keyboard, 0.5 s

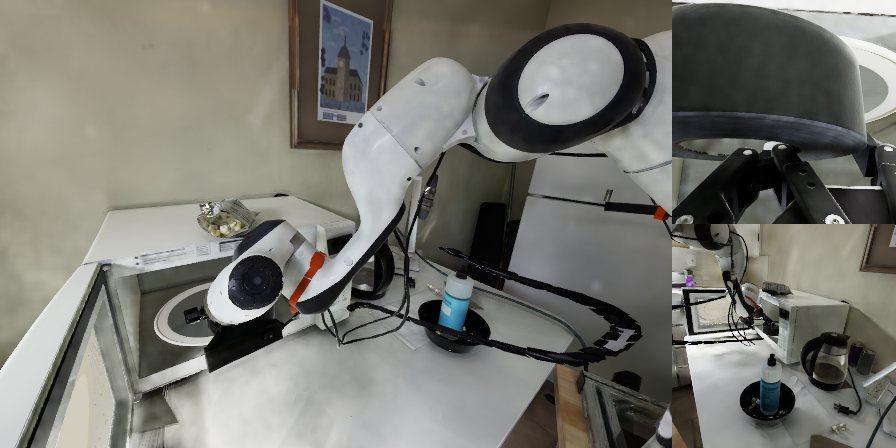R -264 382 511, -49 60 63, -79 0 -61, 46. Camera 502, 1 30 95, 100 -4 0

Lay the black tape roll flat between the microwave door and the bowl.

> d7 r1 s9 x40
